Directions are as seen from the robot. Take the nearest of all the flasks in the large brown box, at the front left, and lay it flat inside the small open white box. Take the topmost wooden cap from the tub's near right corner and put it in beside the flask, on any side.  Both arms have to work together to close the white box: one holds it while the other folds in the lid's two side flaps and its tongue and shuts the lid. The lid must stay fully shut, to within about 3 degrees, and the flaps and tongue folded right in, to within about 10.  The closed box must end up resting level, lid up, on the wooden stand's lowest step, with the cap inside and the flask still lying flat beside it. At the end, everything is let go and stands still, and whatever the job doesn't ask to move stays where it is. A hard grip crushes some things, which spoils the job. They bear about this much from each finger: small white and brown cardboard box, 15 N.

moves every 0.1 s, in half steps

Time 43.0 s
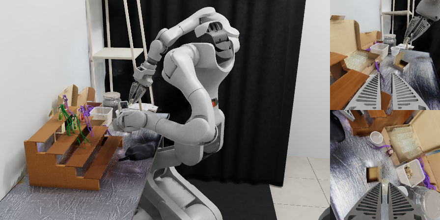C520 R456669745462592499421468552015e562569779 L444678688472542586596505528030e530631557 E500530

B497502492
hold
hold
hold
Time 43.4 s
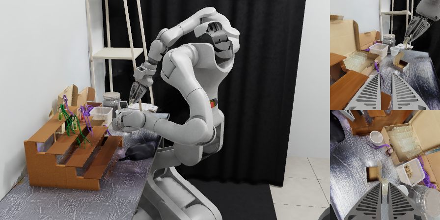C520 R456669745462592499421468552015e563569778 L444678688473542587596505527030e526632556 E500530

hold
R504502496501498501500 L496494528496506498500
R510506491504496504500 L490488558492512497500
R510506491504494507500 L485476576492516497500
R507504496 L488480549497510500500
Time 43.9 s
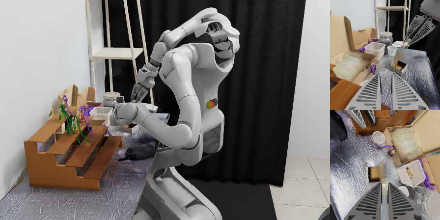C520 R458670744459591499420465549015e565570778 L442677697480547586598503521030e512638560 E500530

R505504493501498504500 L488480549497510500500
R506506492505496506500 L490484563493514498500
R512510489505494506500 L482480573490516498500
R509508492 L484482545494508500500
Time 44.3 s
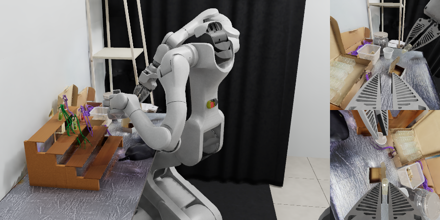C520 R459671742456590501420461546015e568571778 L441675708489552585599502512030e494643567 E500530

R506508495500498503500 L478482544496508501500
R506512495501496504500 L479490560493514498500
R508514490503496506500 L470486568492516497500
R505516490503496506500 L461484568492514500500
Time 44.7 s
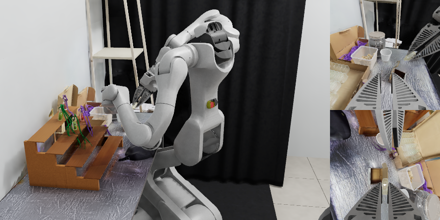C520 R461673740453588501421457543015e570573779 L438674720499556583600499502030e475644578 E500530

R502522493503496503500 L457486566492514500500
R502522493503496503500 L457486563493514498500
R499524493501496504500 L449490560493514498500
R497526494501496504500 L445494561490514498500
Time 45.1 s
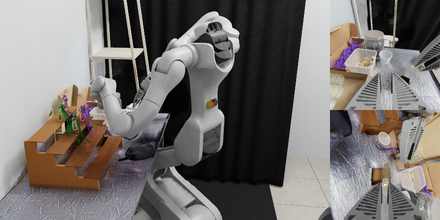C520 R460677740450587501421454540015e570575779 L432676732510562578599495491030e456638592 E500530

R497526497 L442490561492514500500e409436572
R496526498501498504500 L436486561494514500500
R493528501501496504500 L434490558494514500500
R494528500501498501500 L436490555493512501500
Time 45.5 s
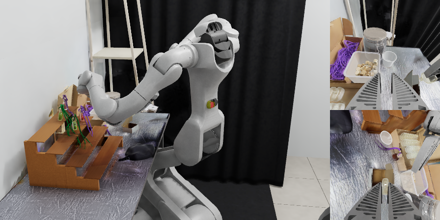C520 R460682739448586501421452538015e570578779 L424679743521567571598491480030e441626607 E500530

R494518500 L453482540497508503500
R497514500501498501500e500520500 L463480536499506501500
R494512503e504520502 L470494533497506500500
R499514501501500501500 L470492533499506499500
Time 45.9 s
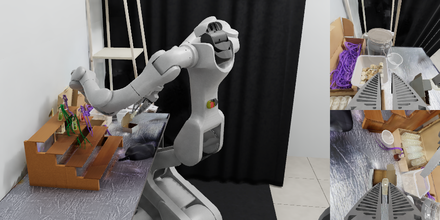C520 R459685739447585500421451536015e570581779 L418679749525569568596490476030e436619618 E500530

R497512503 L476490527499506499500
R497510503 L480490523
R497508503 L483492520500504500500e485466525
R497506503 L489496515e486464523
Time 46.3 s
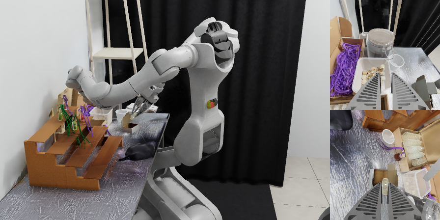C520 R459686739447585501421450536015e569582779 L416679753528570566595488472030e433614625 E500530

R497506503501500501500 L477490513500502503500
R496506504 L478492512
R498508504 L485494513499504501500
R498506504 L492496510
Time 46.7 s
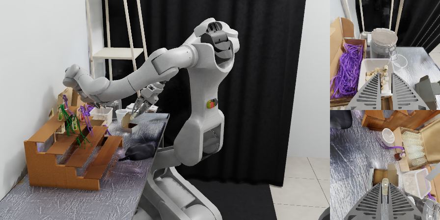C520 R458687739447585501421450536015e569583779 L413679754529571565595488471030e432610629 E500530

R499504501 L494490508
L497494503
hold
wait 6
R496514496500502500500 L510520520
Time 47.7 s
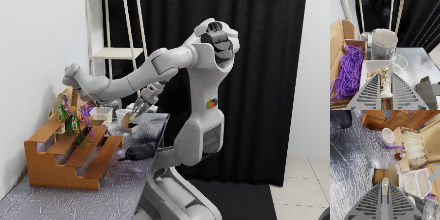C520 R458688739446584501421449536015e568584779 L412679756529571565595488470030e432610630 E500530

R493526493500508500500 L522542539
R496528490500508500500 L524542541
R499534490499506499500 L519538536
R496534493499506499500 L515540535
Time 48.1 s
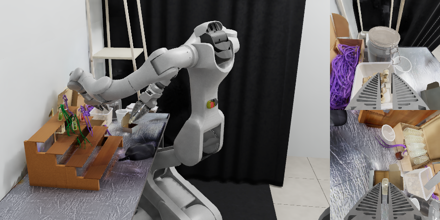C520 R456693738446584504424449539015e564589778 L416687763529571565595488470030e434612637 E500530

R497524497 L512526525
R496520498 L508520520
R491518502 L505522520
R493516501 L505520517e503490521
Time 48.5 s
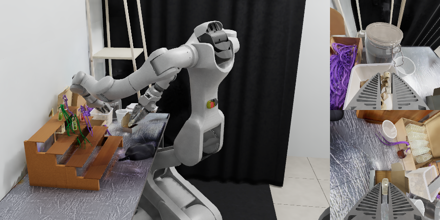C520 R455697738446584505424449540015e562592777 L418692767529571564595488470030e435613642 E500530

R493514501 L502516514e501490518
R496514501 L495510513
R496514501 L499510511
R499510499 L501508507
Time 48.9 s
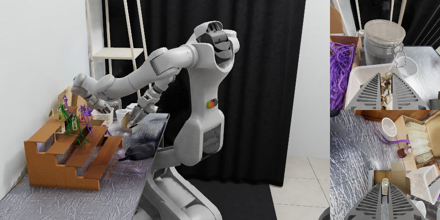C520 R454699739446584505424449540015e561593777 L418695769529570565595488470030e436611645 E500530

R499508499 L498508504
R499510499 L498510507
R500510500 L498514507
R500508500 L500512506
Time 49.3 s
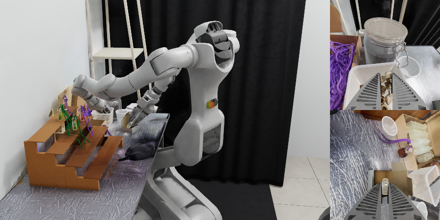C520 R453701739446584505424449540015e561594777 L418696770529570565595488470030e436611647 E500530

R501504499 L500506503
R503504497
R503504497
R503502497
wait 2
R501500499500500500514 L500500500500500500495
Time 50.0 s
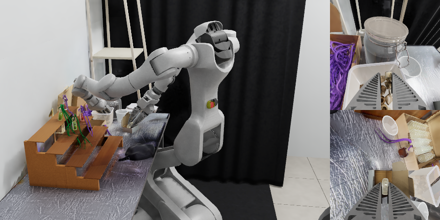C520 R453701739446584505424449540017e561594777 L418697770529570565595488470029e437611647 E500530

R500500500500500500509 L500500500500500500495
R500502500500500500505 L500500500500500500490
R503502497 L500500500500500500490
R503502497 L500500500500500500490
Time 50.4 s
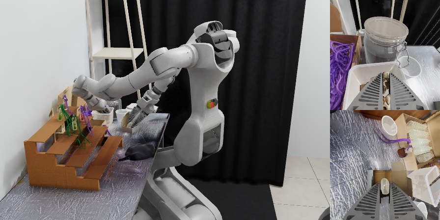C520 R453701740446584505424449540023e561594777 L418697770529571565595488470016e437611647 E500530

L500500500500500500492
L500500500500500500495
L500500500500500500495
L500500500500500500505
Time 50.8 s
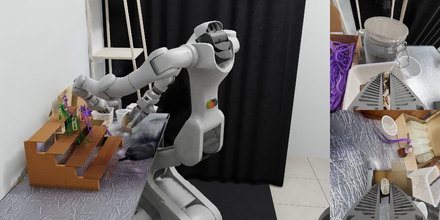C520 R453701740446584505424449540023e561594777 L418697770529571565595488470016e437611647 E500530

hold
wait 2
R507494499 L496486487
R511486498 L493472477
R514482501 L490464466
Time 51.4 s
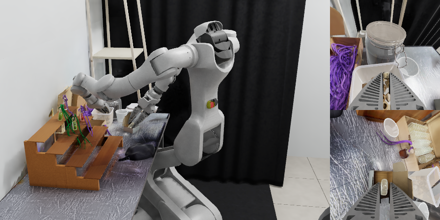C520 R455700738446584504424450540023e562593777 L417692768528571565595490470016e435611643 E500530

R511476506 L495460462
R512468508 L495452459
R514460506 L495446456
R510466508 L497458464
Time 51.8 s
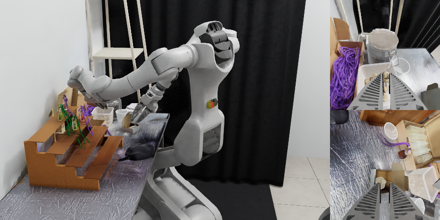C520 R458695738447584504424450540023e565591778 L416682761528570565595490470016e433610633 E500530

R511464509499506501500 L505468455504500499500
R515460508496510501500 L514470441507500499500
R502464509497508503500 L510492448
R498478510494514503500 L517510444504500499500
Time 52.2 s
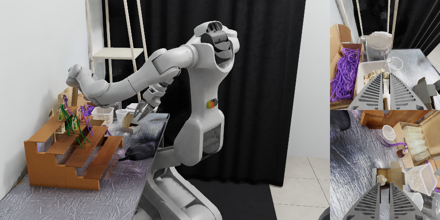C520 R462690738448585504426452547023e568589779 L418675753528567568595491469016e433612620 E500530

R497482511490520501500 L526508436513502499500e514518406
R501490507490520501500 L527516429511502501500e522516402
R501492507490520501500e507526499 L526520425511502501500
R502494509489522499500 L533520427514502501500
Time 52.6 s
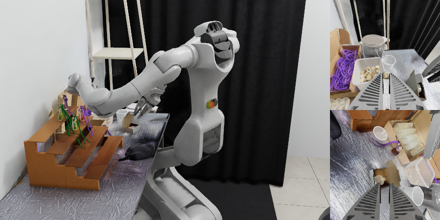C520 R462688738449586504433457561023e569592778 L422675741528559575594496468016e437615603 E500530

R507496507489522499500 L536528424511502501500
R504494510489522499500 L539528421511502501500
R501494510489522499500 L538526423513502499500
R498492513490522501500 L540528423511502501500
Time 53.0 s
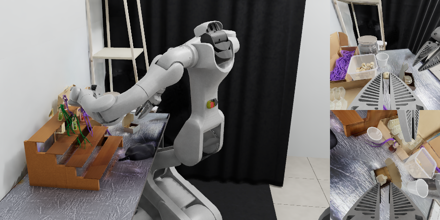C520 R464688738451587504443465574023e570596778 L427676727528551581594502467016e444615586 E500530

R499492511487524501500 L546530429508502500500
R499492511487526501500 L557534432507500499500
R498492513490520501500 L552530444506500500500
R498490510490520501500 L564540461496498498500
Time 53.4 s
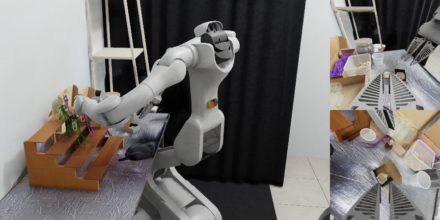C520 R466687738452588503455473585023e571597778 L433677718525546585595507468016e450612576 E500530

R500500500500500500500 L500500500500500500500 B500500500
R500500500500500500500 L500500500500500500500
L477478510504494504500
R495494507 L507502496
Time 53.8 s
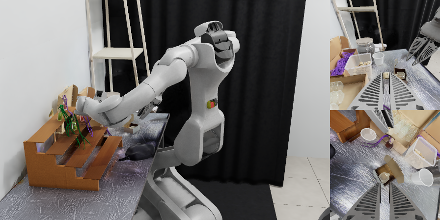C520 R467688737454589502455475586023e571597778 L433677718524546585595507470016e451611574 E500530

R491494508 L507504496
R493494507 L504500499
R493494507
R491492508
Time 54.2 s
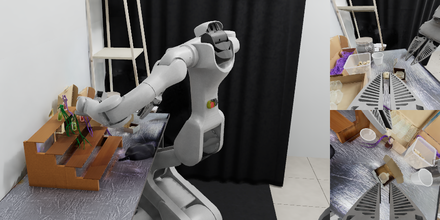C520 R467687737453588502456474586023e571597778 L434677718524546585595507470016e451611574 E500530

R494494505
R496498504
R497498503
hold
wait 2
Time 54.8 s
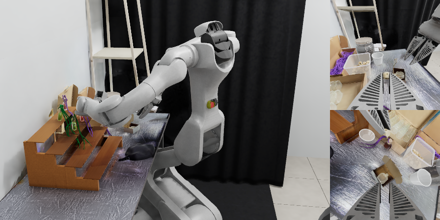C520 R466687737453588503456474586023e570598778 L434677718524546585595507470016e451610574 E500530

R494502500496514498513 L527500500
R490506498490528498513 L552498498
R486508494489532499507 L573508491497498500500
R488510492489532499500 L576516485494494500500e536504462
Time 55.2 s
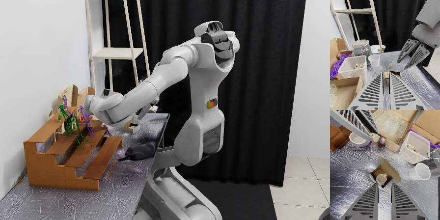C520 R464687738454589506474480594035e566599777 L442675718521546586595509472016e454608570 E500530

R489510494490530498500 L583528479492486497500e550514454
R489510494489530497500 L583536476492478494500
R492506494493520498500 L568534476492484494500
R492506494493520498500e479484500 L565530476492484494500
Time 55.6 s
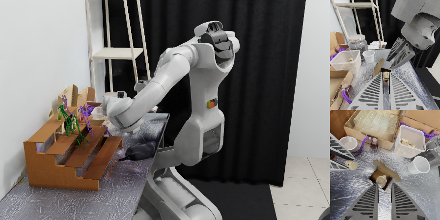C520 R463689736457590509492487599035e561601776 L455679715511550586598506484016e463610562 E500530

R492508494490524498500e476476500 L562524479492480497500
R484498501494520503500 L559524479492484497500
R490500501496518501500 L546518482494486497500
R497508497494518497500e475470499 L537514488496486498500e535522485
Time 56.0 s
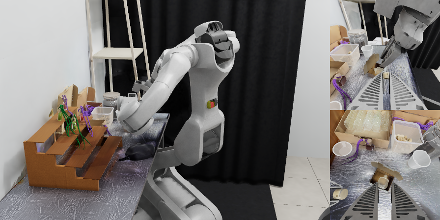C520 R461690736459591510507492599035e558598776 L465682712501553585600505495016e470612558 E500530

R492502500496516498500 L536514489496488498500e530522489
R486494502496512501500 L527510491497490500500
R496500501497508500500 L516506494
R494506500496518498500e475466496 L506504497
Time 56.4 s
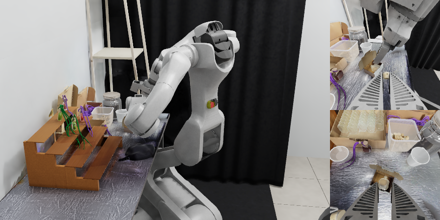C520 R460691735461592511517495598035e554594775 L470684711497554584600504501016e474615556 E500530

R490506498492528497500e461454492
R477496499490530501500
R480500499490530501500
R493504501494520500500e472466490
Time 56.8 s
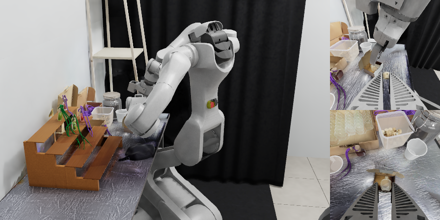C520 R458692735465593512537502593035e548589773 L470684711497555584600504501016e474615556 E500530

R492504500496520498500e471470489
R485498498492526500500
R489500499494518500500
R497504500499506499500e486484494
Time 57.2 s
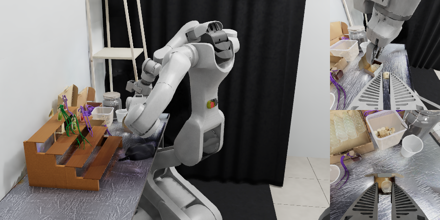C520 R456692735467594513549505587035e544586772 L470684711497555584600504501016e474615556 E500530

R502504496e490482495
hold
hold
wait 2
R500518500
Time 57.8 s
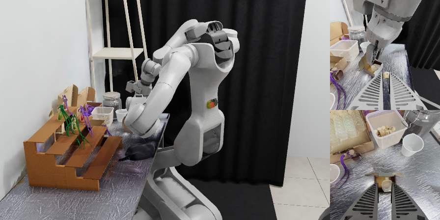C520 R456692734467594513549505587035e542584771 L470684711497555584600504501016e474615556 E500530

R501534501
R503540500
R504540496e481486491
R512526492500496500500e485464492
